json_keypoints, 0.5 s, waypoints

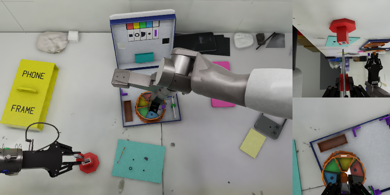R 420 -22 60, 5 20 -98, 97 -23 1, 15. L 237 185 132, 9 -85 -52, 99 11 -1, 18. Camera 149 -1 863, 34 -1 -94, 0 -100 1
{"right": {"points": [413.8, -46.7, 177.1, 403.3, -18.4, 59.7, 437.1, -26.4, 59.8]}, "left": {"points": [226.2, 286.4, 194.5, 255.8, 186.8, 131.6, 218.3, 182.7, 131.8]}}

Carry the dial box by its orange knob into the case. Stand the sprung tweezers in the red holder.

{"right": {"points": [412.3, -46.5, 159.2, 408.9, -19.8, 41.9, 428.3, -24.4, 41.9]}, "left": {"points": [224.5, 288.5, 186.1, 246.6, 188.1, 123.4, 226.8, 185.8, 123.4]}}
